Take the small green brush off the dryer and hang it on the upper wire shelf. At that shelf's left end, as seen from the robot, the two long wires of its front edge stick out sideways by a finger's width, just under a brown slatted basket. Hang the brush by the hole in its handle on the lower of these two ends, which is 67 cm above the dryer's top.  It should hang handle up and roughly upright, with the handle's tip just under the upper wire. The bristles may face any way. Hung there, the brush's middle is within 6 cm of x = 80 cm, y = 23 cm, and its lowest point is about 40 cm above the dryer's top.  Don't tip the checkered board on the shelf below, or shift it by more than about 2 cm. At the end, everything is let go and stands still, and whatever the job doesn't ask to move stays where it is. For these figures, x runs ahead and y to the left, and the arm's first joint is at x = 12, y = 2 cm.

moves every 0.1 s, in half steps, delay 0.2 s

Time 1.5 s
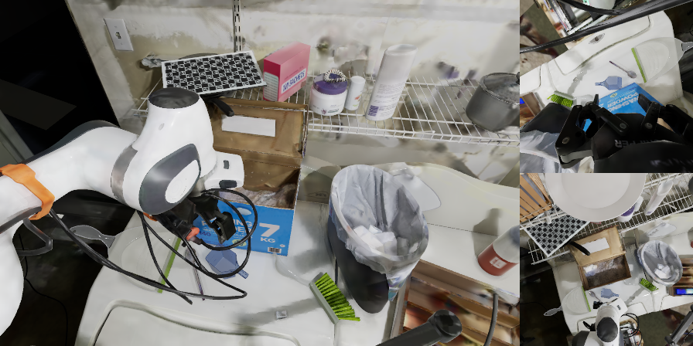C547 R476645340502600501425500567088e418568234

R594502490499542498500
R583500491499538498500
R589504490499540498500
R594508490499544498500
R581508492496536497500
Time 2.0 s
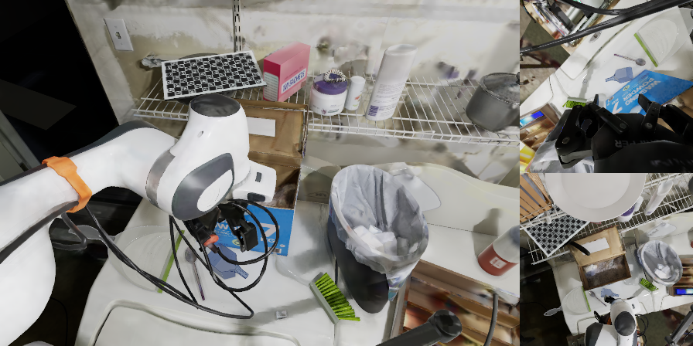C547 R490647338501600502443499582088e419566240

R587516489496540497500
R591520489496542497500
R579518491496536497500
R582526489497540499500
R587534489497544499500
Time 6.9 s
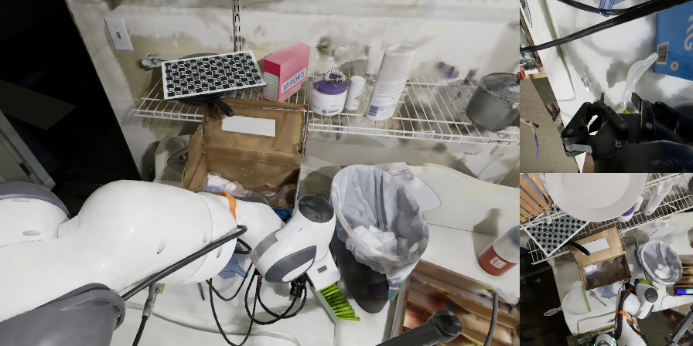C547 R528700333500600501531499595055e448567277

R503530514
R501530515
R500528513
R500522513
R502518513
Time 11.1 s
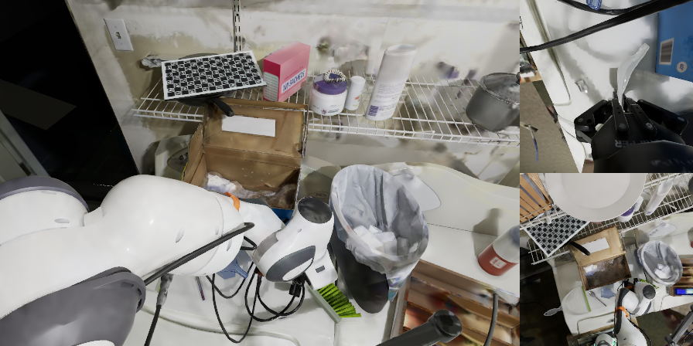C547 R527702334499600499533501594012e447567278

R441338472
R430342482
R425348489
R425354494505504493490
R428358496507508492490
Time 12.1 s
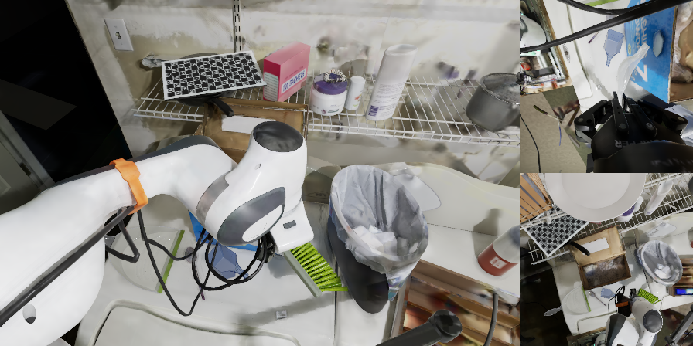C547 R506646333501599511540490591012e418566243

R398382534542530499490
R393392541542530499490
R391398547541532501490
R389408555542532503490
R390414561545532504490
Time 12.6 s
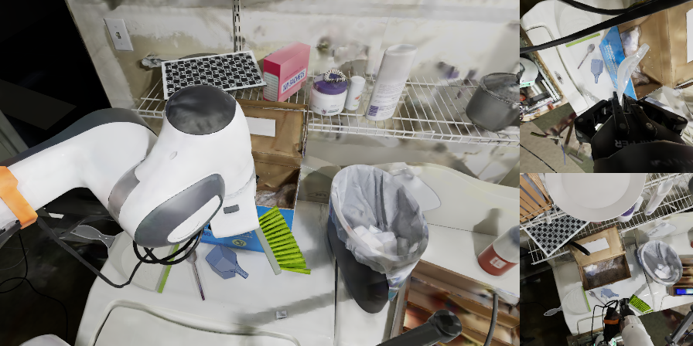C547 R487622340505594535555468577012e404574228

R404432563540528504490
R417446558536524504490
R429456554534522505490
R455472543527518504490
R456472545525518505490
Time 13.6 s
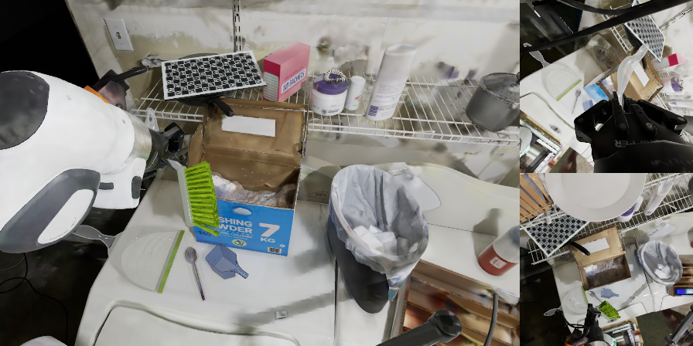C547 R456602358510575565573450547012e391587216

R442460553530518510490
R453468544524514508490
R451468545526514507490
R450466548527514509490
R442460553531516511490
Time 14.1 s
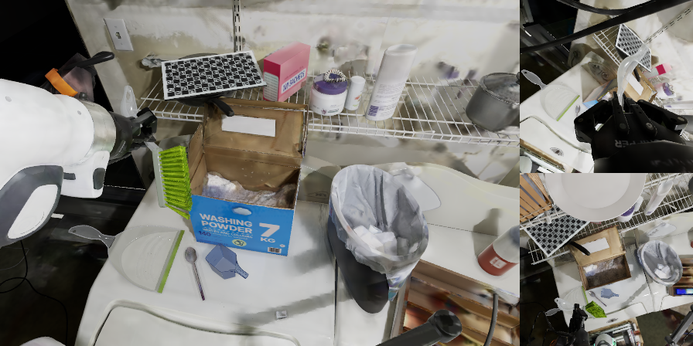C547 R445596365511566574578448535012e389590214

R455470543524514508490
R453468544525512510490
R450464548526512511490
R442458553530514514490
R455466543523512510490
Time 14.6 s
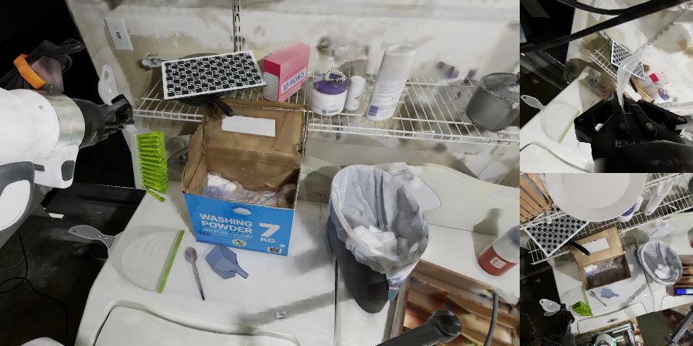C547 R434590373512555582583449523012e387592214

R452464547525510510490
R450458551527510513490
R440450558531510516490
R451460550524508512490
R449458558525508514490
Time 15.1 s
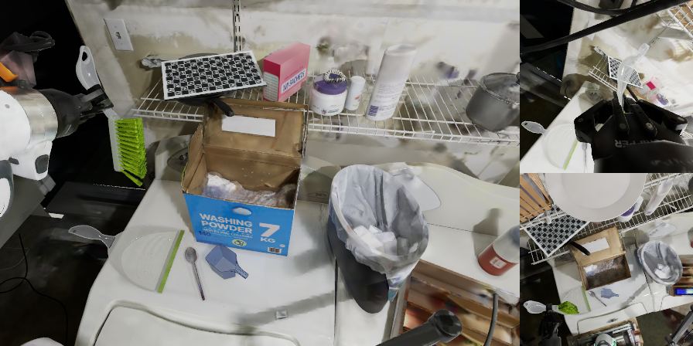C547 R422584379513543589587452511012e384593215

R449452562526508516490
R443448572529508517490
R457456565523508515490
R461456572523508515490
R462452578527508518490
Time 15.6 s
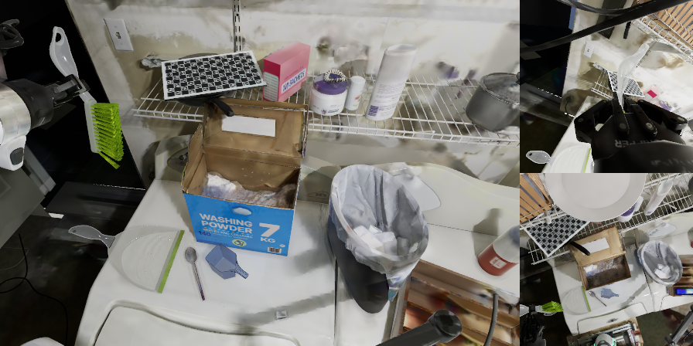C547 R410578386513531594590457502012e382591218

R454448589530506518490
R463458577524504517490
R468458586523504518490
R471456592525504519490
R467452602528502519490
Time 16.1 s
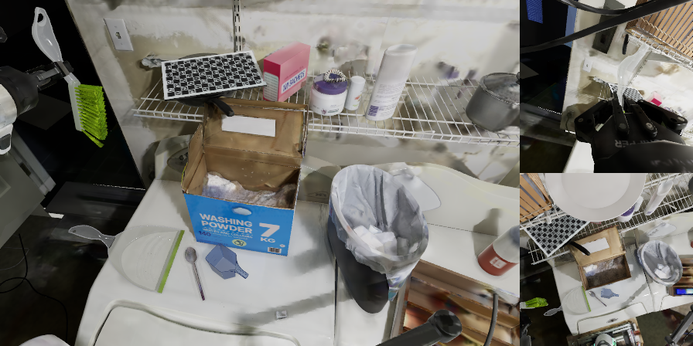C547 R402573396513519597593464494012e381587227

R476460589523502518490
R484462596521500519490
R489460600520500517490
R487458610521500519490e530448628
R492462594517500516490
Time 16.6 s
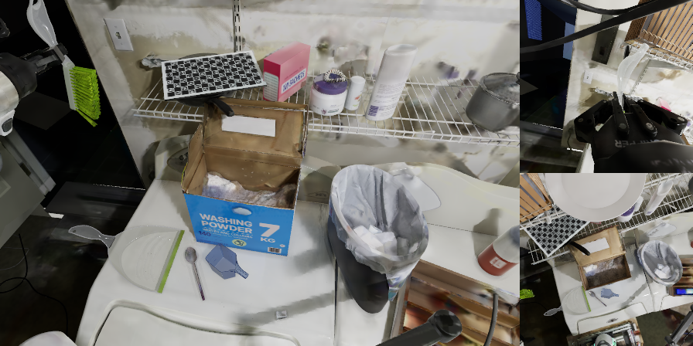C547 R395569409513508599595471490012e382580241

R499462599514500515490
R503460602513500511490
R503458606514500509490
R506460591514500509490
R513460581513500507490
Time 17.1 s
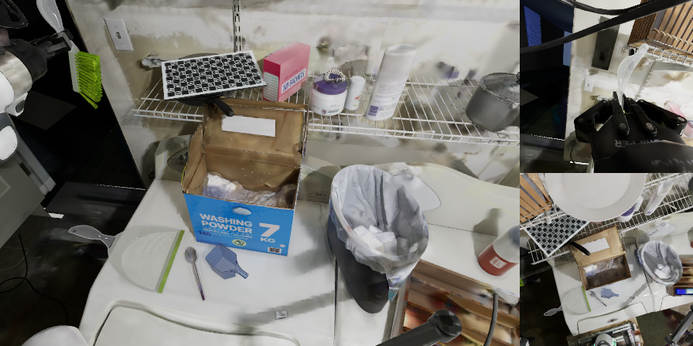C547 R393568425513504599596476489012e384575257

R513460570511500508490
R511460562510500506490
R512460554510500506490
R512462545510500506490e523494553
R511464539507498505490e526492545
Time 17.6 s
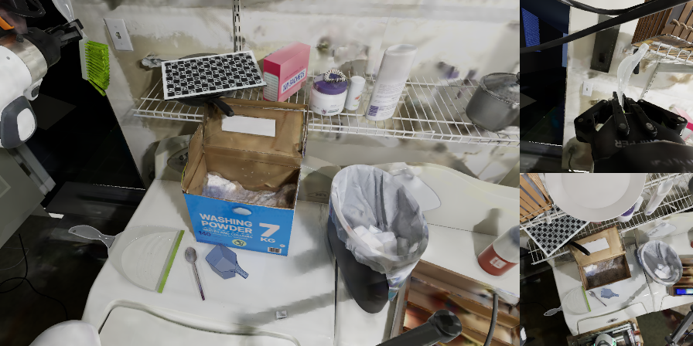C547 R394567436513503599596477488012e384575269

R512464532507498505490
R515462528507500505490
R515464528507500505490
R515466528507500505490e522494534
R514468522506500504490
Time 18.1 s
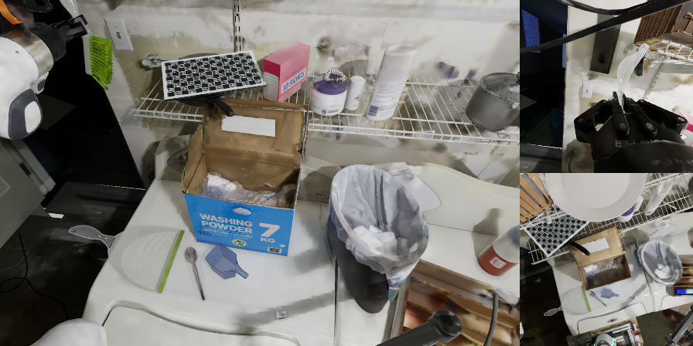C547 R394567441513502599597477488012e384576275

R513466516506500504490
R512462510506498504490
R513464507506498504490
R513466507507500505490
R514468506507500505490
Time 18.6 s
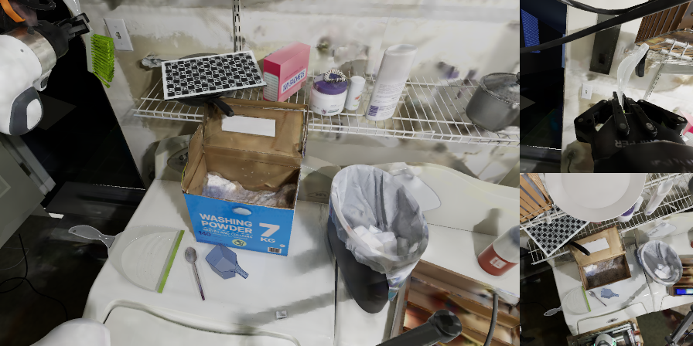C547 R394567443513502599597477488012e385576277

R513470504506500504490
R510478502
R504488500
hold
R497504499
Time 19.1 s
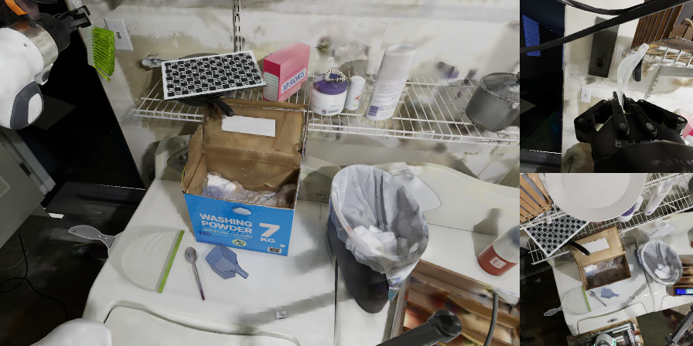C547 R396562444513500599597480488012e387575278

R497506499
R497506499
R502504499
R504504498
R504504498
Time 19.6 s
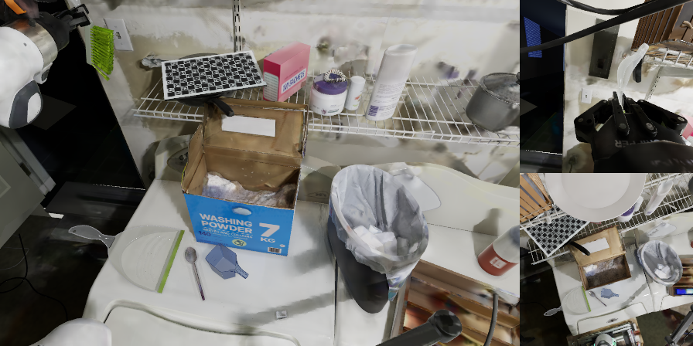C547 R395562444512500599597480488012e388574279

R504504498
R504504498
R504504498
R522506500499502485490
R538506500498502474490
R541506501495500473490
R542506503495498473490
R535502502494496476490
R530502502495494478490
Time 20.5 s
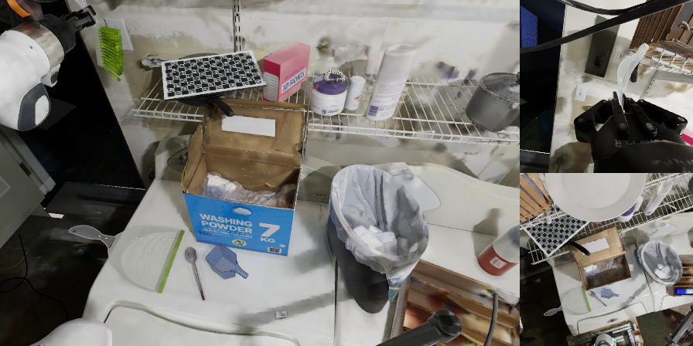C547 R401563444515499599594468485012e390573279

R523502502494494480490
R519504502494494483490e538482496
R512504501495494487490
R507504501495494487490
R506506499496494488490
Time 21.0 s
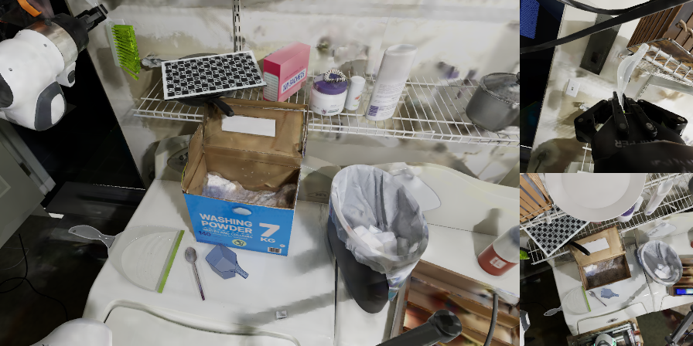C547 R408562445515499599589456486012e395571280

R504506500496494488490
R502506499496494493490
R497506499496494497490
R493504499497494499490
R490504498497494499490
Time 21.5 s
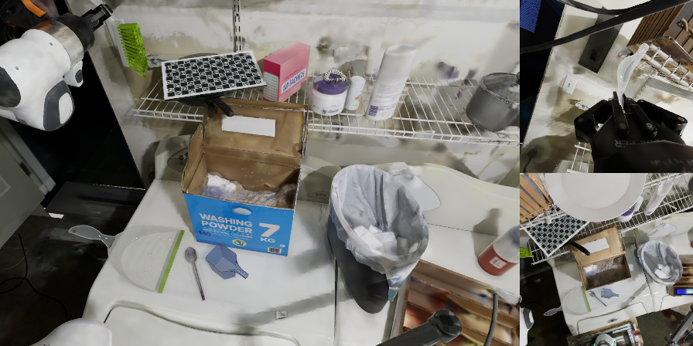C547 R410563445515499599586451486012e396570280

R490504498497494499490
R490504498497494499490
R493504499
R496504502
hold
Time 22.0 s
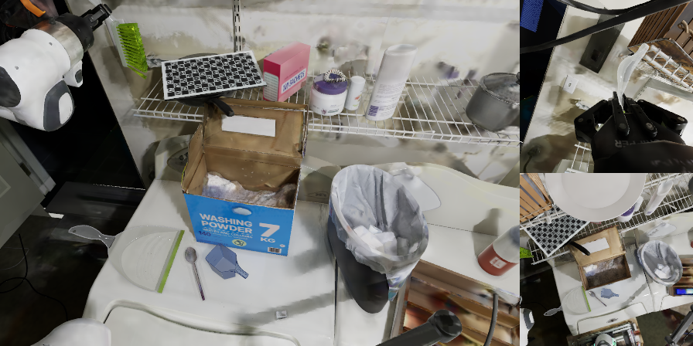C547 R409563445514499599586450488012e398570279

hold
hold
hold
hold
hold
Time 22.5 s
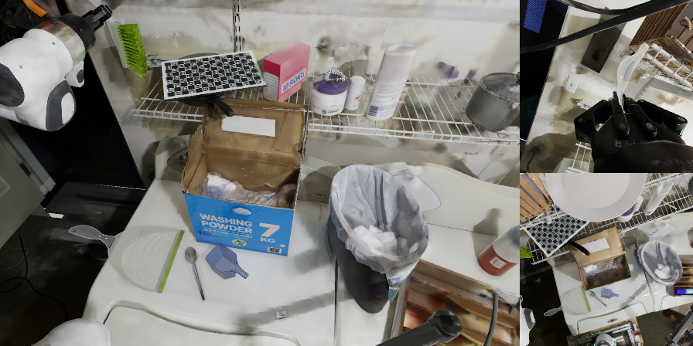C547 R409563445512500599586451489012e400569279

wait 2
R506498499
R514498497
R521498496
R529498496
R529502494
R525506496502500504490
R505508497502498517490
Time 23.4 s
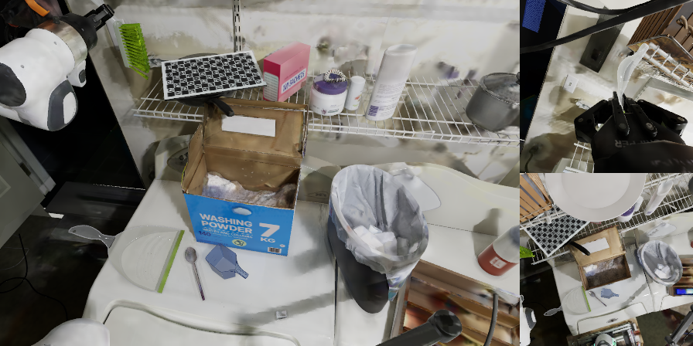C547 R412563445513500599586450488012e401569279

R489510501504498525490
R479510502505498531490
R480510501503500528490
R483510502502500526490e481506503
R484510504502502526490
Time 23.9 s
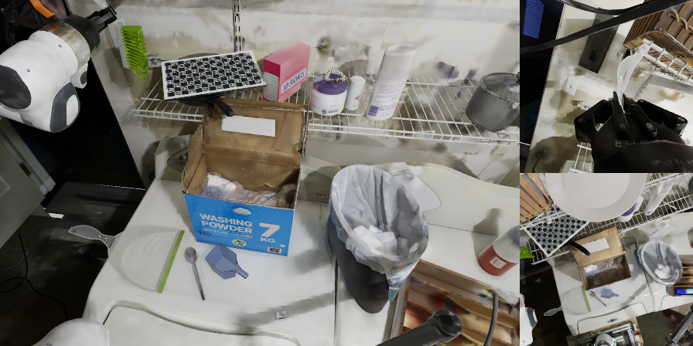C547 R411563444512499599591459488012e403568279

R482508505502502526490
R481508507502502526490
R483508506501502524490
R488510506499502521490
R494510505498502514490
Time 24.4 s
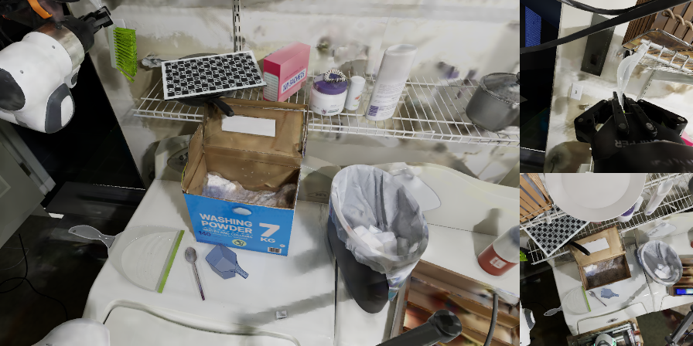C547 R408563444512498599595471488012e401569279

R496510506498502510490
R498510505497502508490
R499510507497502508490
R499510507497502508490
R501510506496502506490
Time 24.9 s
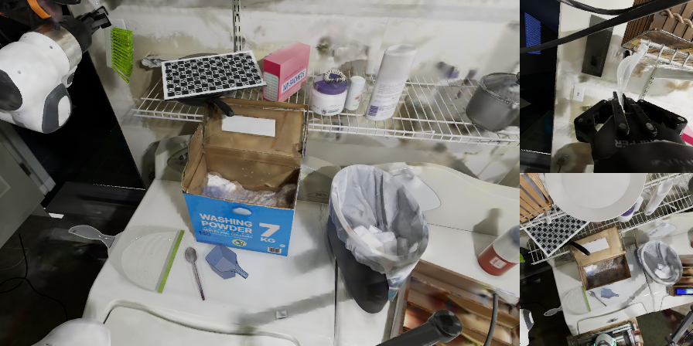C547 R407563444512498599596475488012e400569280

R503510505
R503510505
R505510504
R504510503
R503510501
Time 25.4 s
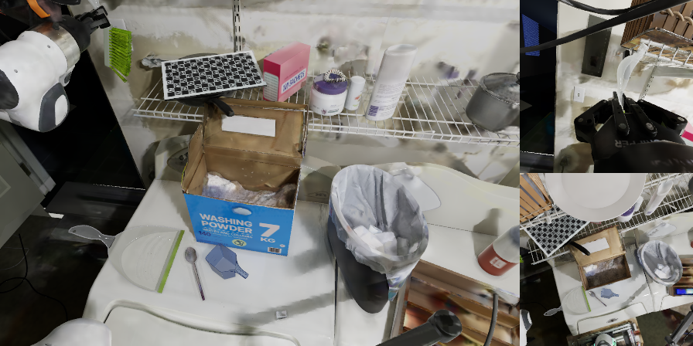C547 R406563445513499599596477487012e398570280

R503510501
R503510501
R503510501498500501534
R503510501498500501534
R503508501498500501532
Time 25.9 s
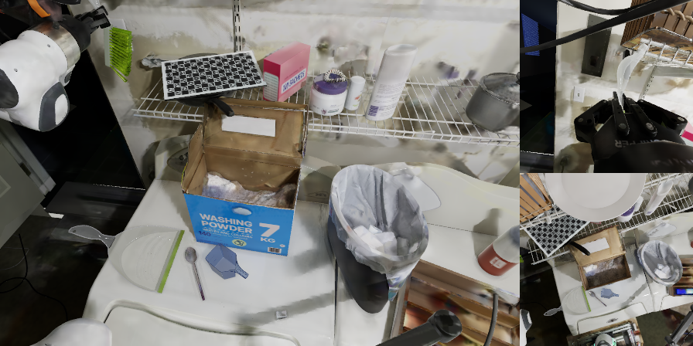C547 R406563445513499599597477487013e398570280

R500488496505500497522
R495478494507500496513
R495476494507500496500
R495478494505500497500
R495482496
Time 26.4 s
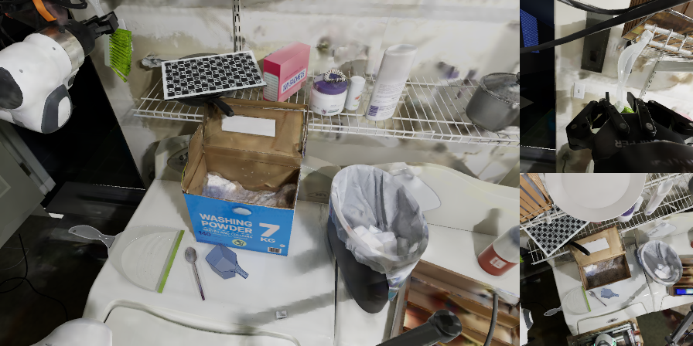C547 R407567446513502599597478488045e398570280

R494484496
R496488497
R499494498
R504498498
R504500500
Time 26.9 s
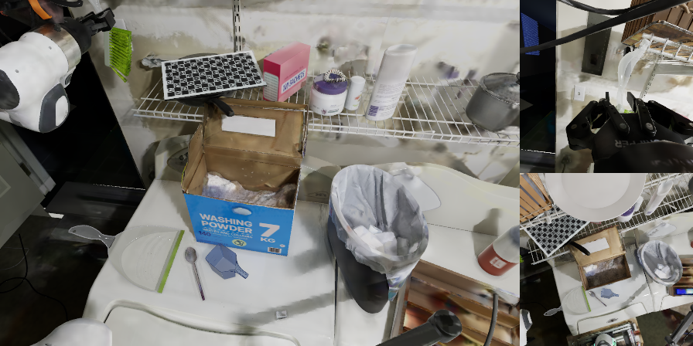C547 R406565445513500599597478488045e398570279

R501502470499500498520
R493502443500500500520
R490508429500500500517
R488518428498500501527
R494528436496500502520
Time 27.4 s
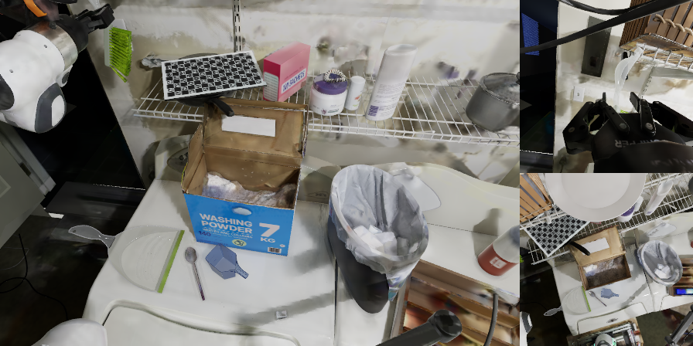C547 R406561440513498599596476487066e398569275

R500532444496502502518
R505530453496502502508
R504528460
R504526464e481506463
R504526469e478508466
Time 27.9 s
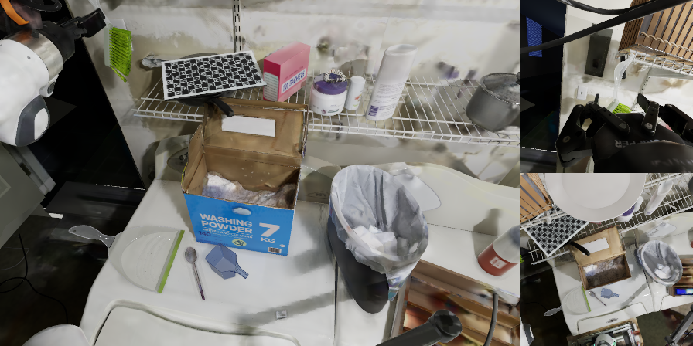C547 R404561430511498599597477489085e400567266

R503526471
R501526472
R500526473495502503500
R499526480495502503500
R500526487495502503500
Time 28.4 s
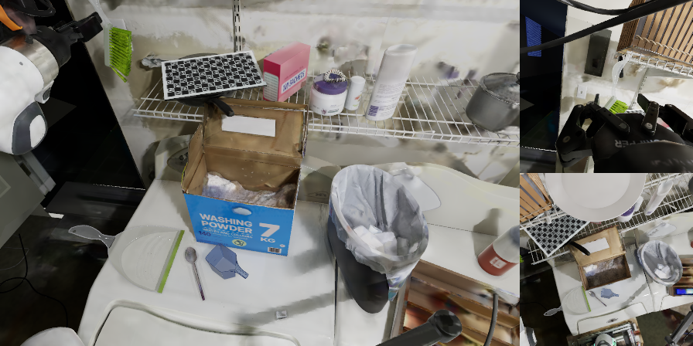C547 R404561426512497599596476487086e398568262

R501528493495500503500
R503528496493500504500e498502492
R504528498494500505500
R502526499493500504500
R502524499496500505500
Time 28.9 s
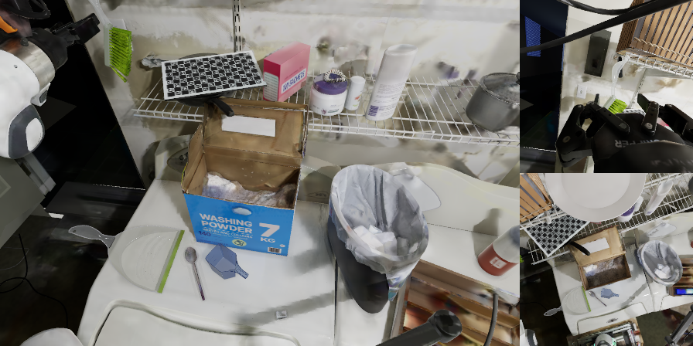C547 R404562424513497599596476487086e397568260

R502516499
R499508498
hold
hold
hold
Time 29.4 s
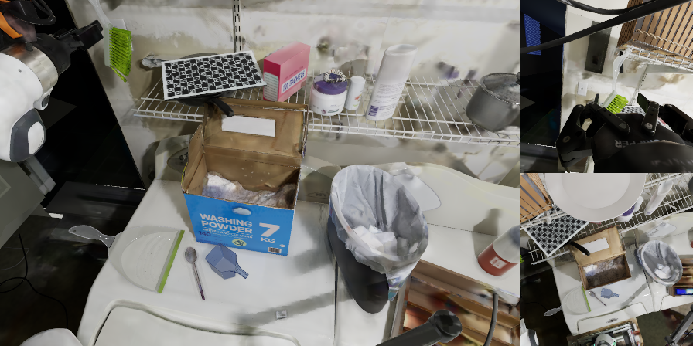C547 R404565424513500599597477488085e398568259

hold
hold
hold
hold
hold
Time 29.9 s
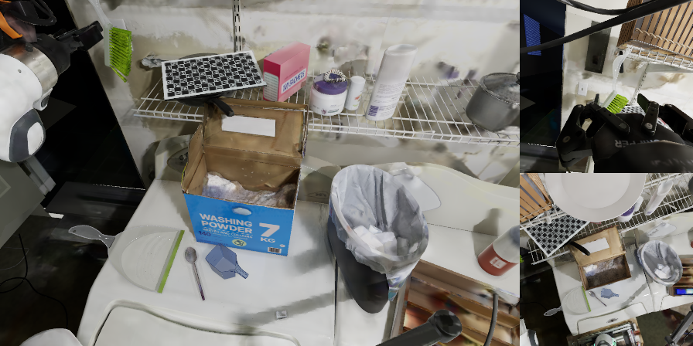C547 R404565424513500599597478488085e398568259

hold
hold
hold
hold
hold
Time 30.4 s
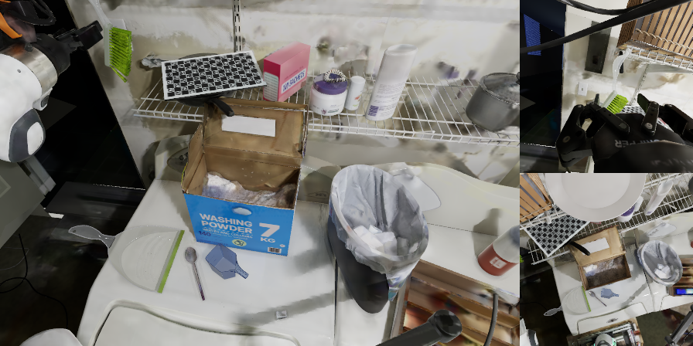C547 R404565424513500599597477488085e397568259

hold
hold
hold
hold
hold
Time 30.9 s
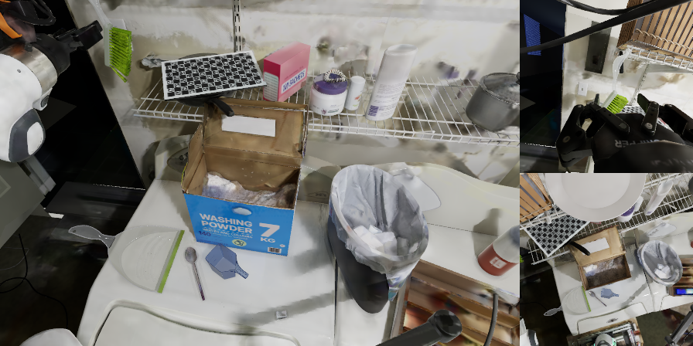C547 R404565424513500599597477488085e397568259

done
